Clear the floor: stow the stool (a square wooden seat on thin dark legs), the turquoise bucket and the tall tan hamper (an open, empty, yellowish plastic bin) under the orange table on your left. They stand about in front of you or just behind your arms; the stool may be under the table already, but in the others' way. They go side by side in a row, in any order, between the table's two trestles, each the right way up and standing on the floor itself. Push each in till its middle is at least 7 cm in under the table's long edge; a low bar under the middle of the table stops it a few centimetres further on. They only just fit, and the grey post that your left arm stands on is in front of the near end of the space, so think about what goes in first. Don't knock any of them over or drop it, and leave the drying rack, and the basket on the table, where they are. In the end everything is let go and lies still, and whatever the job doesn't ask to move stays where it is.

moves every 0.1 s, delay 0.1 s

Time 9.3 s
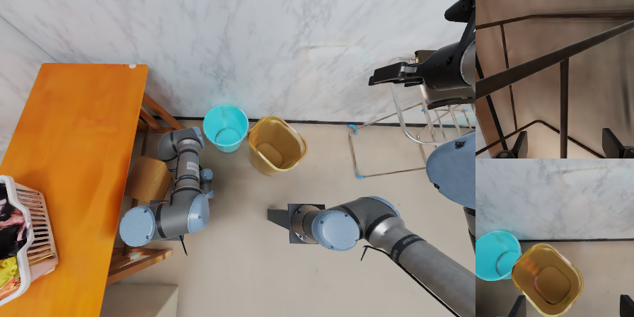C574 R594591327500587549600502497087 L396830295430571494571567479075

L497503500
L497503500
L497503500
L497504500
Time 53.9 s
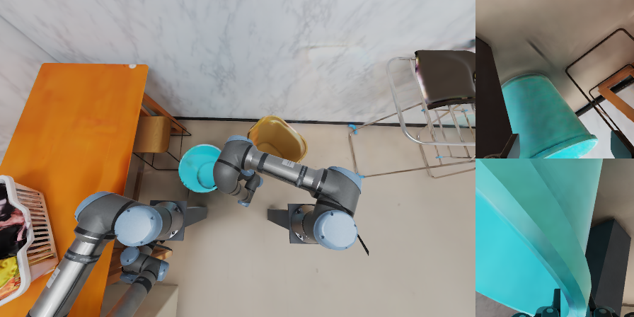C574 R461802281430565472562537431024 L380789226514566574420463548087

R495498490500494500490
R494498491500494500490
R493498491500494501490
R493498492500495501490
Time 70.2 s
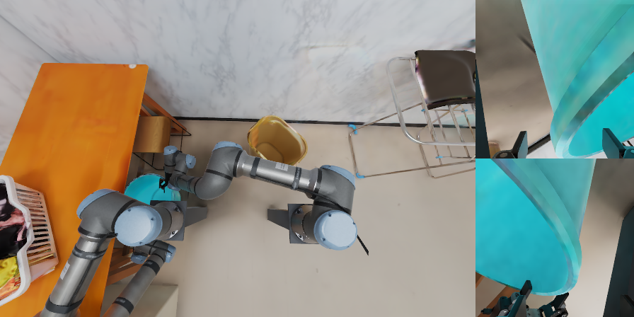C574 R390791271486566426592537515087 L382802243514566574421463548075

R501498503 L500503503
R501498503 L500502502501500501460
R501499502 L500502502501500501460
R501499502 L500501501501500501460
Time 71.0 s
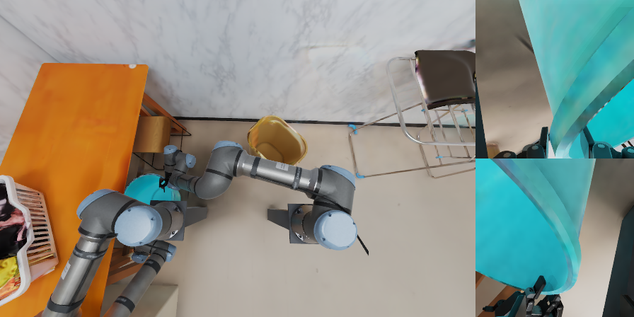C574 R390791272486566426592537515087 L382803243514565575421462548035

L500500500500500500465
L500500500500500500471
L500500500500500500478
L500500500500500500478
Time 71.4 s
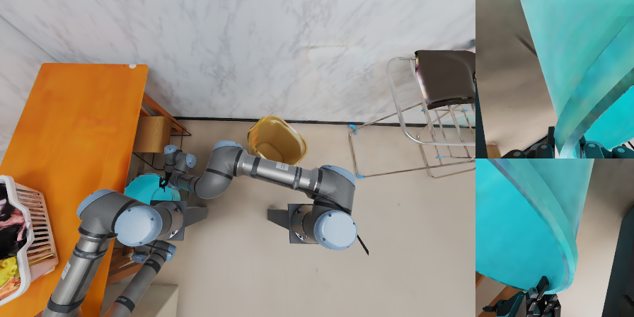C574 R390791272485566426592537515087 L382803243514565575421462548022

L500500500500500500478
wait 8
L501497496499492499490
L502494491499485499490
L502494488499479499490
L502494486500475499490
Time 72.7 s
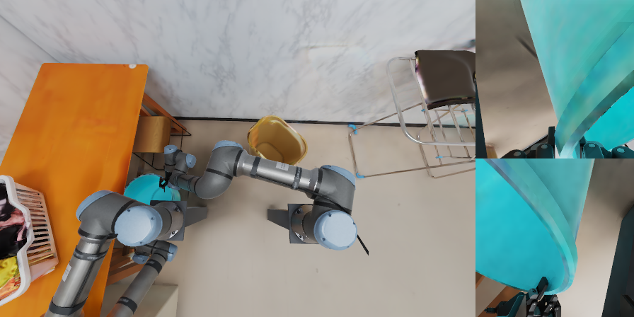C574 R390791272485566426592537515087 L382802242509566575417463542022

L502496484500473499490
L501498482500472500490
L502498481500474500490
L504499479500477500490
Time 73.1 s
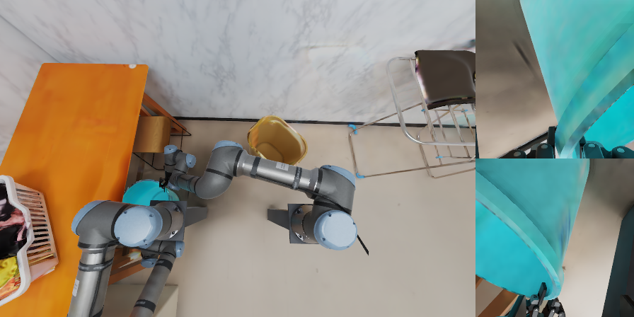C574 R390791272485566426592537515087 L383802238492566575410463523022

L505499478500481500490
L505499480500484500490
L506499479500488500490
L506499479500491500490
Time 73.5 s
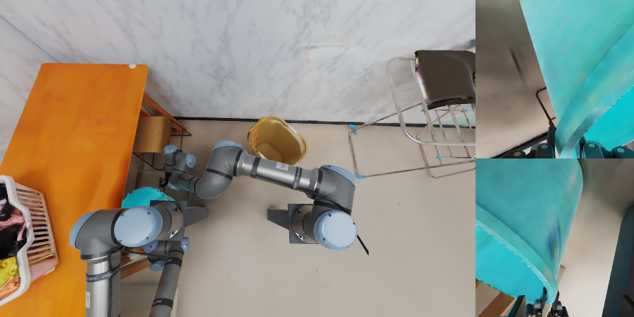C574 R390791272485566426592537515087 L384802232481566573407463509022

L507499478500493500490
L507499476500494500490
L508500475500495500490
L508500475500495500490
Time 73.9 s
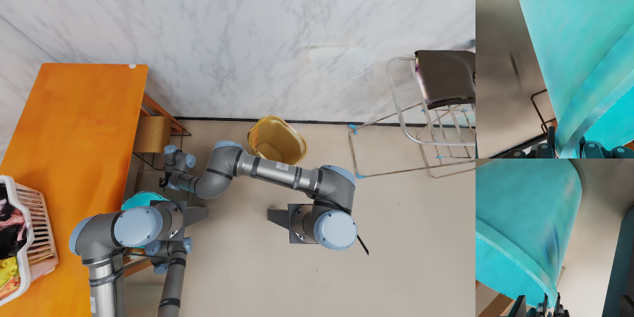C574 R390791272485566426592537515087 L385801228476566572407463503022

L508500476500495500490
L506500475500498500490
L504499475500501500490
L502499474500503500490
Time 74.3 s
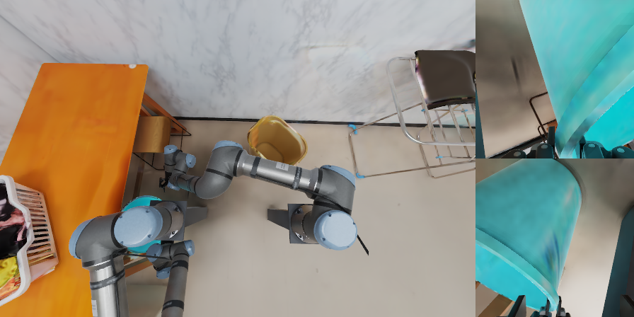C574 R390791272485566426592537515087 L387801222474566571407463500022

L501499475500504500490
L500499476500505500490
L500500477500505500490
L500500479500505500490
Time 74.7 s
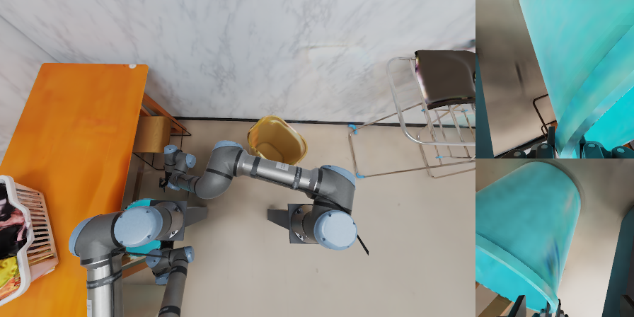C574 R390791272485566426592537515087 L387801217477565572407463503022

L500500481500504500490
L500500484500503500490
L499500486499503500490
L498500487499504500490
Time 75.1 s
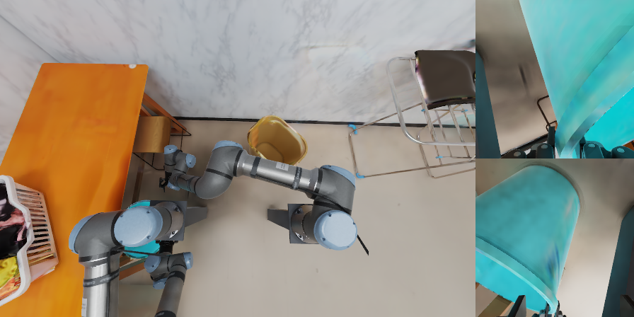C574 R390791272485566426592537515087 L387801213479565573407463506022

L497500488499504500490
L497500488500505500490
L497500489500504500490
L497501490500504500490
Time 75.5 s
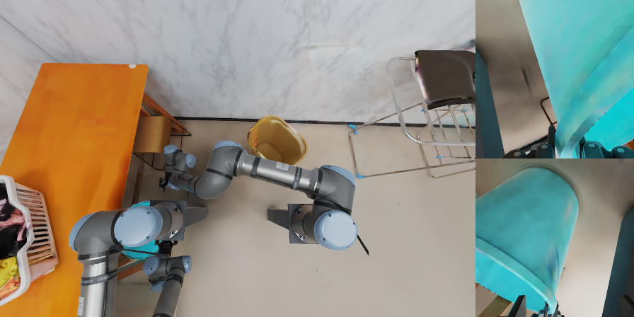C574 R390791272485566426592537515087 L386802210481565573408463510022

L497501491500504500490
L497501491500503500490
L498500492500503500490
L498500493
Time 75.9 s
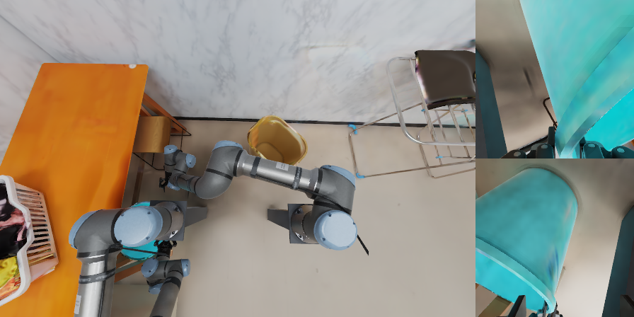C574 R390791272485566426592537515087 L386802208484565574408463512022

L498500493499502500490
L498500494
L498500494499502500490
L498500494
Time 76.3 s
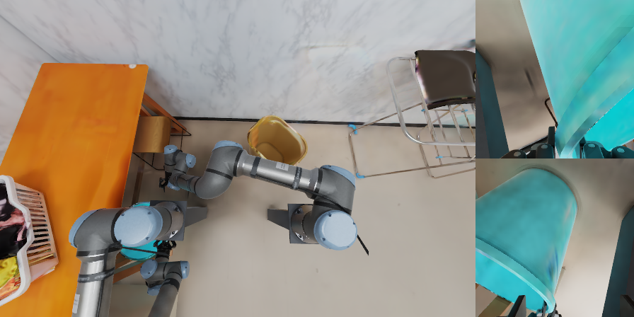C574 R390791272485566426592537515087 L385802207485565574408463514022

L498500494500502500490
L498500494
L498500494500502500490
L499500494
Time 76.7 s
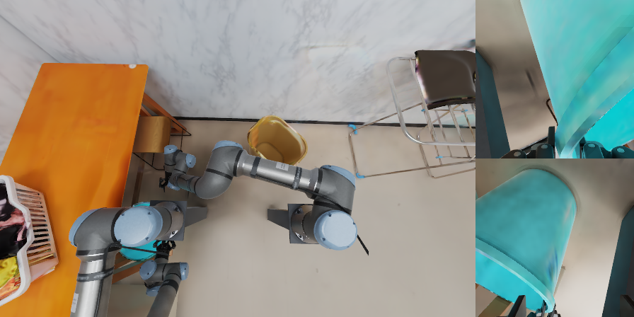C574 R390791272485566426592537515087 L385802206486565574408463515021

L499500494500502500490
L499500494
L499500495500502500490
L499500496
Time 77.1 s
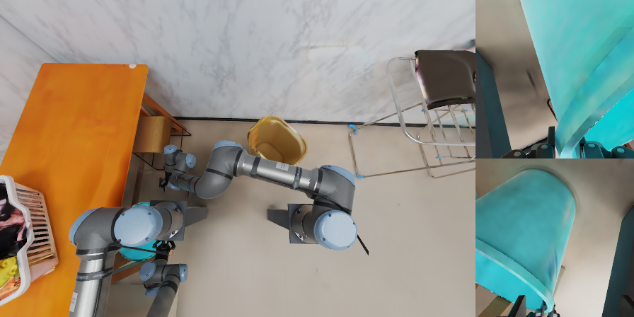C574 R390791272485566426592537515087 L385802205487565575409463516021

L499500497
L500500498
hold
hold
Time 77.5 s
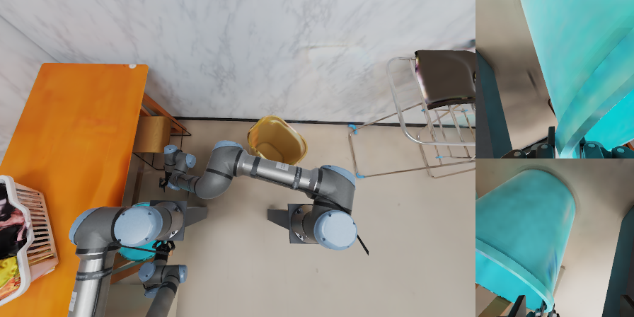C574 R390791272485566426592537515087 L385802205488565575409463517021

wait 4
L500500500500500500540
L499500500500500500540
L499500500500500500540
L499500500500500500540
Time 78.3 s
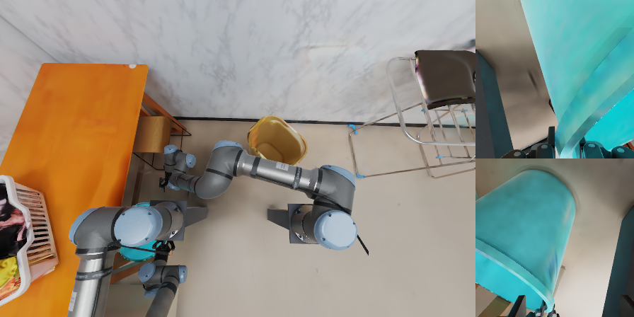C574 R390791272485566426592537515087 L385802204488565575409463517025

L500500500500500500540
L500500500500500500532
L500500500500500500516
L500500500500500500513
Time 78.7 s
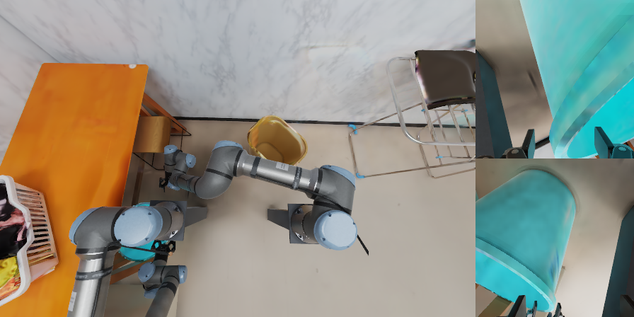C574 R390791272485566426592537515087 L384802204488565575409463517063

L500500500500500500511
hold
hold
hold
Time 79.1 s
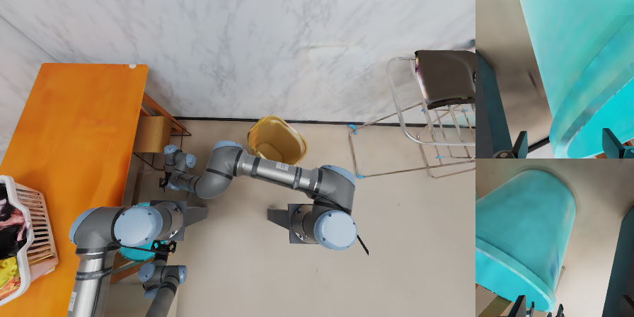C574 R390791272485566426592537515087 L384802204488565575409463517075

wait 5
L503487485500500500513
L505474470500500500513
L508461456500500500513
L509453448500500500513
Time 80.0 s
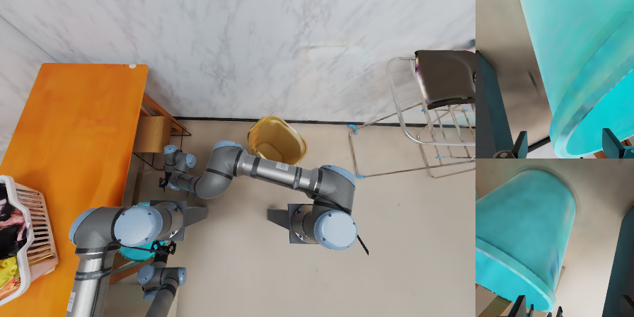C574 R390791272485566426592537515087 L385799200488566575409463518081

L508461459500500500506
L506472471
L504483484
L502491492
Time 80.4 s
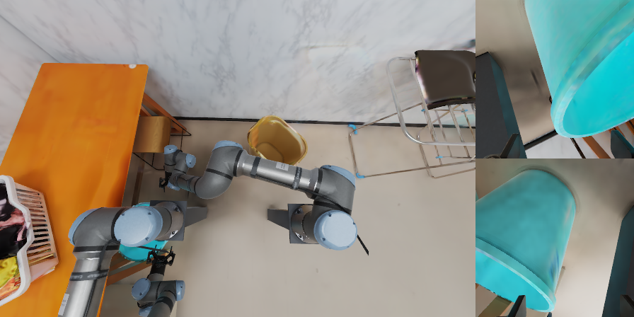C574 R390791272485566426592537515087 L387790191488566575409463518088

L501496496
L501498499
hold
hold
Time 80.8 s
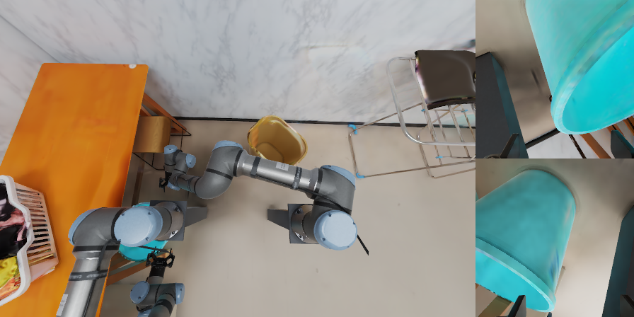C574 R390791272485566426592537515087 L387789189488566574409463518088

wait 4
R501500502
R506502507502500501500
R513505515505499501500
R522507527509498502500
R531508538513497503500
R543509548516496503500
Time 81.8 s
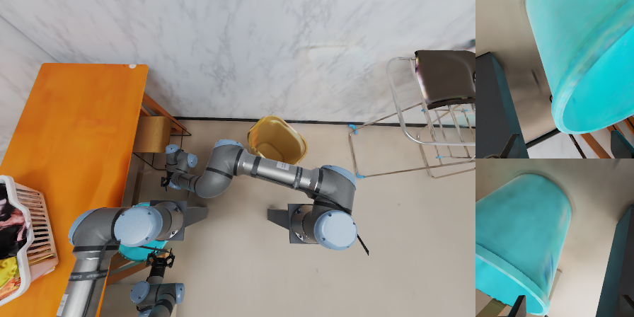C574 R394793276486569429591537518087 L387789190488566574409463518087

R556509557519495503500
R568508565522494503500
R581505570524493503500
R593500574526492502500
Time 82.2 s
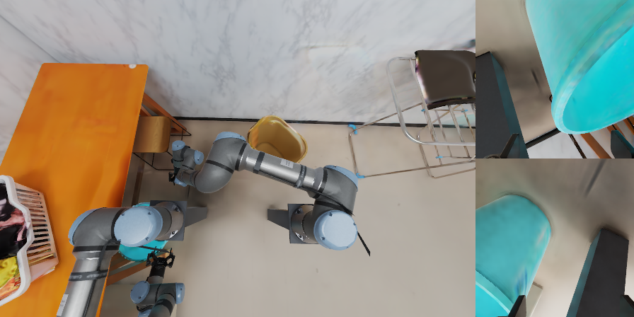C574 R408796290487579441589536528087 L387789190488566575409463518087

R605494575528492501500
R583493557522493500500
R591488556522493499500
R600482555522492497500
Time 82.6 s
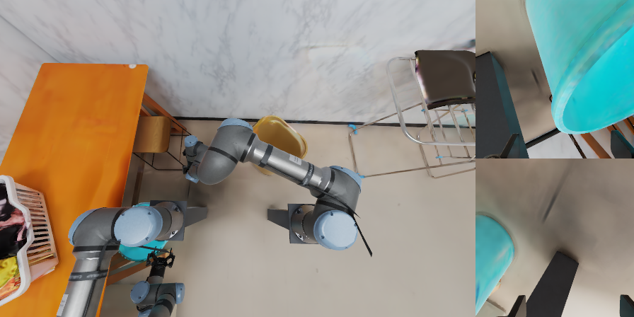C574 R430795306490590457587529540087 L387789190488566575409463518087

R615476557524491496500
R594478544519493496500
R602473543520492495500
R608467539520492494500
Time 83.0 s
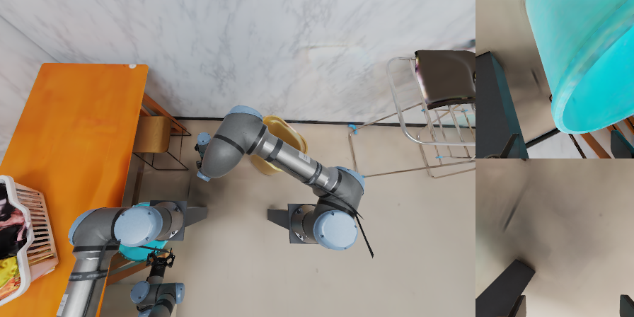C574 R455791318495596473585518550087 L387789190488565575409463518087

R619461538521491493500
R595467529517493494500
R597463526517493493500
R597460522516493493500
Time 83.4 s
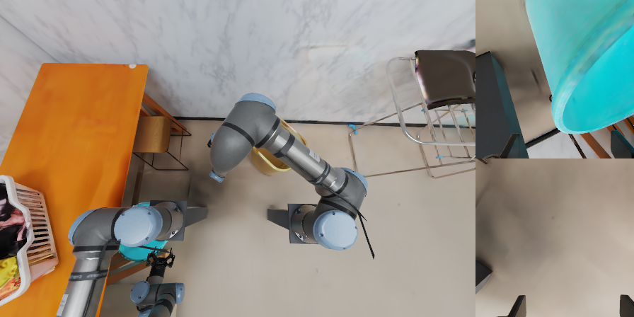C574 R480783326501599489582505558087 L387789190488565575409463518087

R599457520516493492500
R598456517515494492500
R589459513513494492500
R574464509511496493500
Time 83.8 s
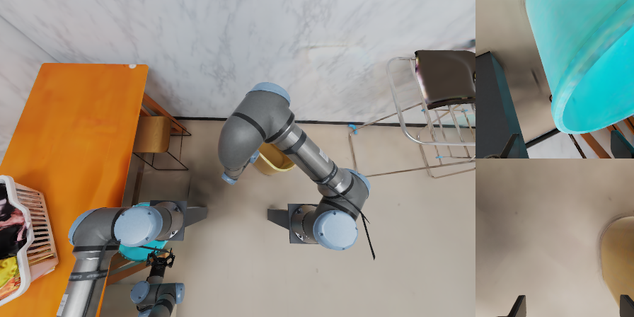C574 R504773331508600502578492562087 L387789190488565575409463518087

R554473506508497495500
R534482504505498497500
R519489502503499498500
R509494502
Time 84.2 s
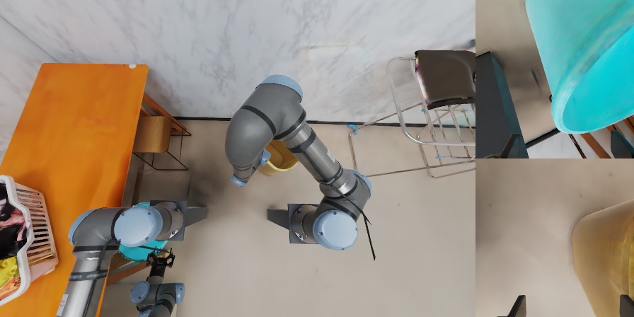C574 R516768332512599508576485563087 L387789190488565575409463518087

R504496501
R502497501
R501498501
hold
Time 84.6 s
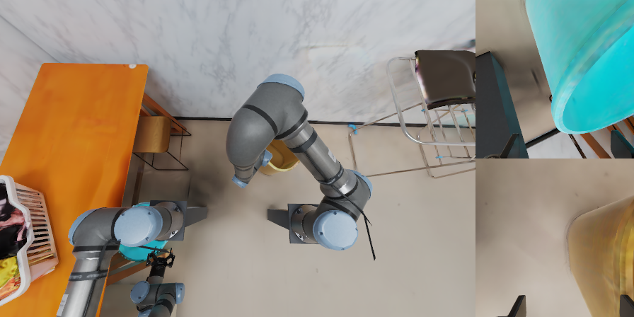C574 R517767332513599509576484563087 L387789190488565575409463518087

hold
hold
R523498510504498497500
R567493525510495491500
R590489531513494487500
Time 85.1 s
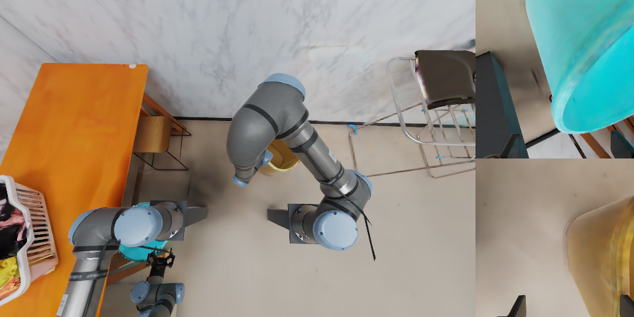C574 R520766333514598511575482564087 L387789190488565575409463518087

R580491527511495488500
R559494517507496491500
R534497509504498495500
R518499503502499497500
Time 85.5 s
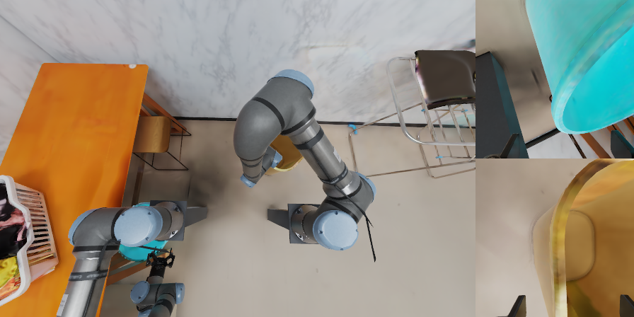C574 R538764340522595520570470564087 L387789190488565575409463518087

R509500501
R505501499
R502501499
hold
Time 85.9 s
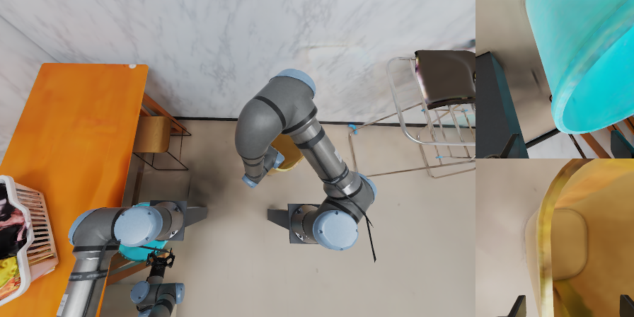C574 R540764340523595521570469564087 L387789190488565575409463518087

hold
hold
hold
hold
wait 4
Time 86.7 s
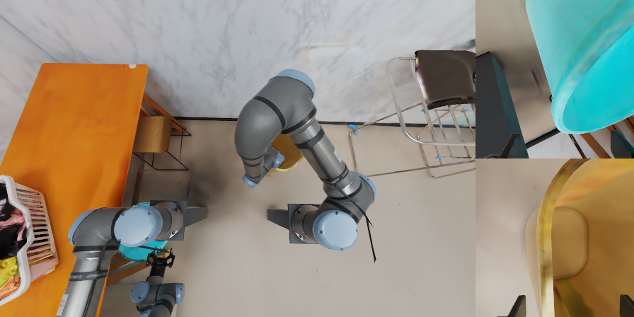C574 R540764340523595521570469564087 L387789190488566575409463518087

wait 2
R502506502500500500487
R503511503500500501487
R504516505500500501487
R505519505
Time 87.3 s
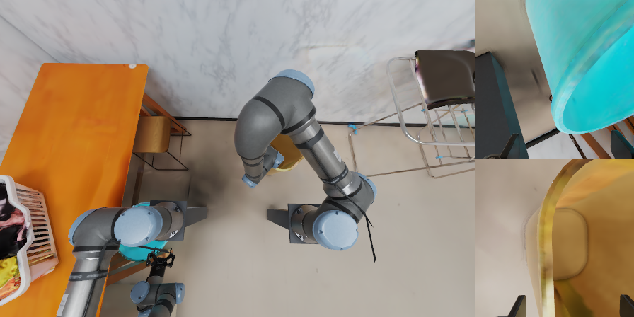C574 R540765340523595521570469565078 L387789190488566575409463518087

R505520505
R505519504
R505517504
R504515503
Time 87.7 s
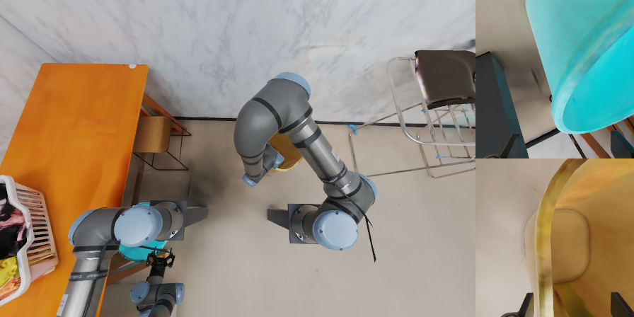C574 R541770342522595521570469565074 L387789190488566575409463518087

R504514503
R504513503
R504512503
R504511502
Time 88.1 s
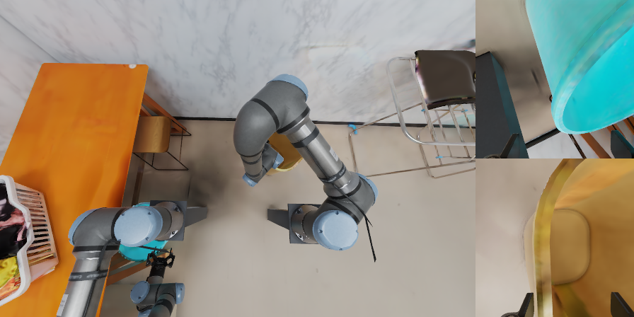C574 R542773343522595521570469565074 L387789190488566575409463518087

R503511502
R503510502
R503509502
R503508501
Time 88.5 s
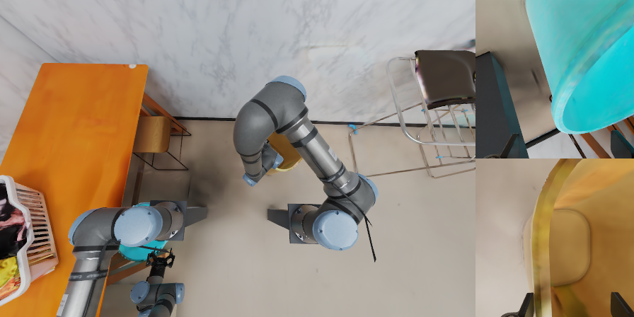C574 R542775343522595521570469565074 L387789190488566575409463518087

R503507501
R503506501
R502506501
R502505501
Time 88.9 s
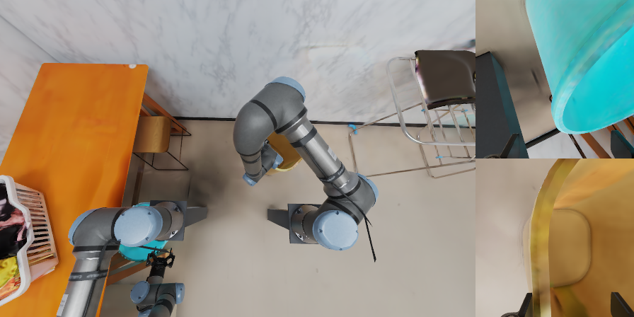C574 R542776344522595521570469565074 L387789190488566575409463518087

R502505501
R502505501
R502505500
R502505500
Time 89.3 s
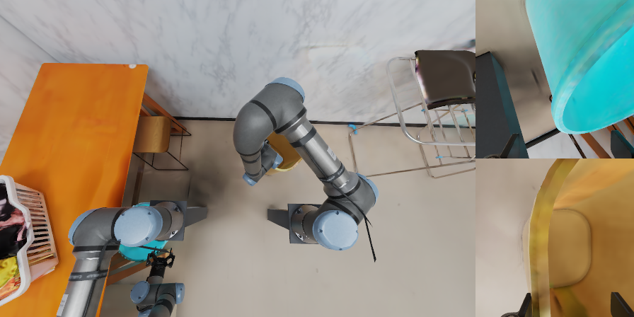C574 R542777344522595521570469565074 L387789190488566575409463518087

R502505500
R503505501
R503505501
R503505501
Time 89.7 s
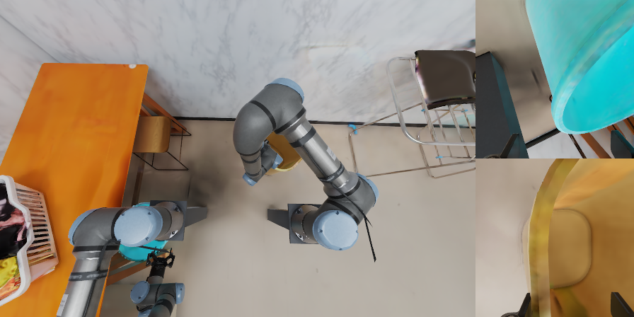C574 R543778344522595521570469565074 L387789190488566575409463518087

R502504500
R502503500499501500460
R502502500499501500460
R502502500499500500460
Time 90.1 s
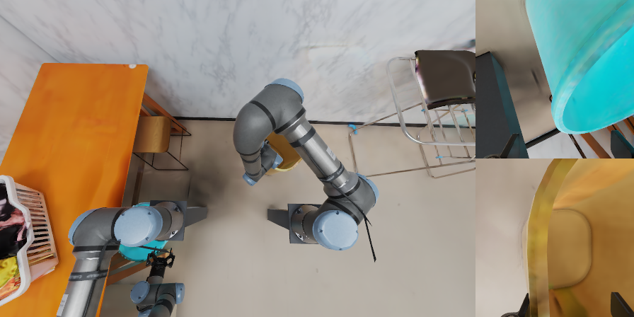C574 R543779344522595521570470564074 L387789190488566575409463518087

R502501499
R501501500500500500460
R501501499500500500460
R501501500500500500466
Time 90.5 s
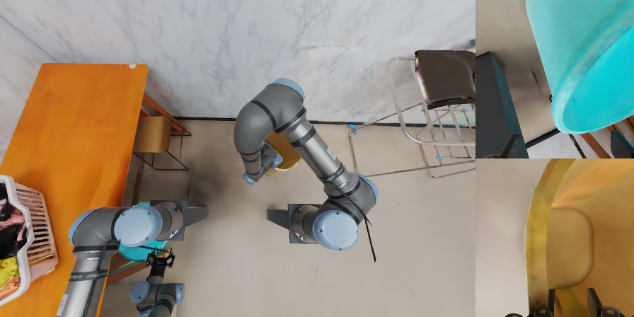C574 R543779344522595520570470565034 L387789190488566575409463518087

R500500500500500500466
R500500500500500500474
R500500500500500500488
R500499500500500500488
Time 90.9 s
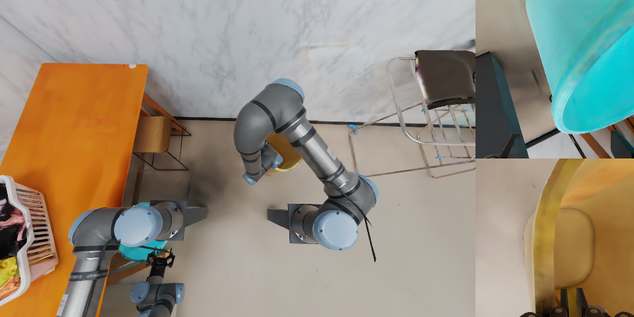C574 R543780344522595520570470565012 L387789190488566575409463518087

R500499500500500500488
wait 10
R494499499
R488497498500501500490
R483496497500502499490
R479495496
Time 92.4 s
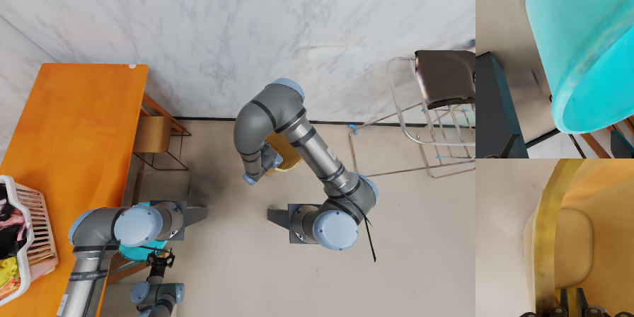C574 R542779344522595520571470564012 L387789190488566575409463518087

R477494495501503499490
R477494495
R476493495
R478494496501502500490
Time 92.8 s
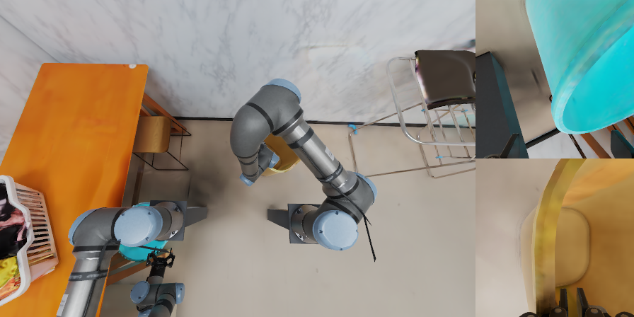C574 R537778343523595520572469563013 L387789190488566575409463518087

R478496495
R478497495
R477499494500502500490
R476499493
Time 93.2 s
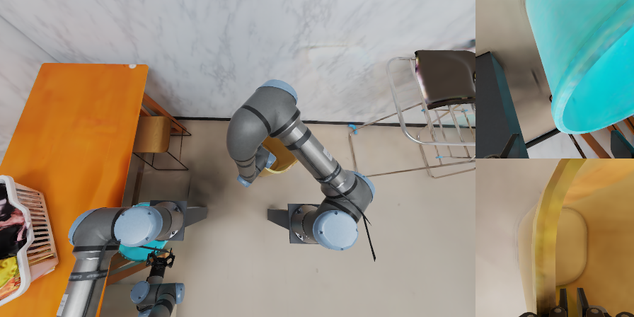C574 R531777341524595520573469561013 L387789190488566575409463518087

R476500493
R475500492
R475500493
R478500493500501500490
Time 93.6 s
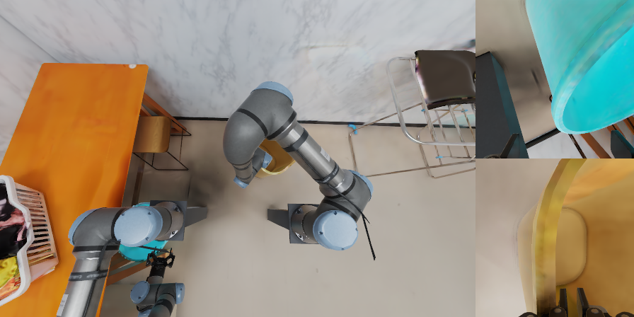C574 R526776340524595520573469561013 L387789190488566575409463518087

R478500493
R478500492
R478500492
R477500491
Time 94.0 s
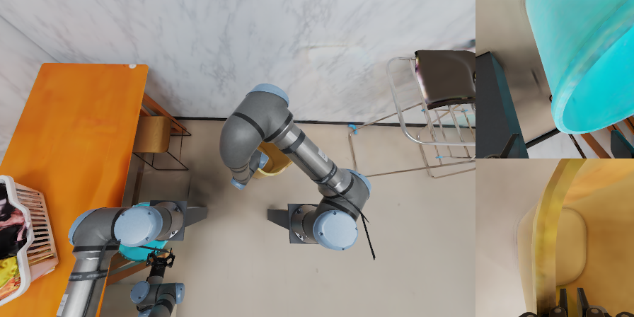C574 R521776338524595520574469560013 L387789190488566575409463518087

R477501491
R476501490
R476501490
R481500492
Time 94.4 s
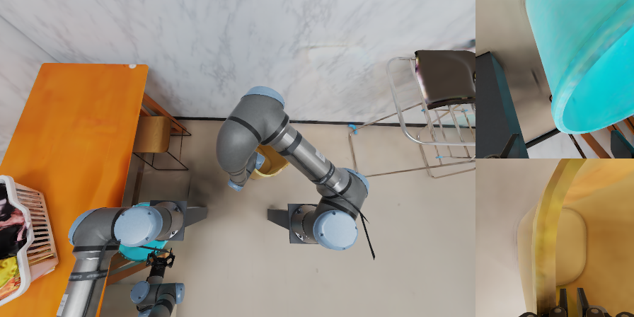C574 R515776336524595520574469560013 L387789190488566575409463518087

R481500491
R481500491
R480500490500499500490
R479500489
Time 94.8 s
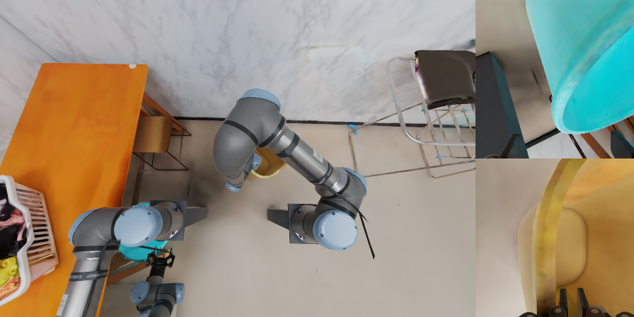C574 R511776334524595520574469560013 L387789190488566575409463518087

R478500488500498500490
R478500487
R477500487
R480501489
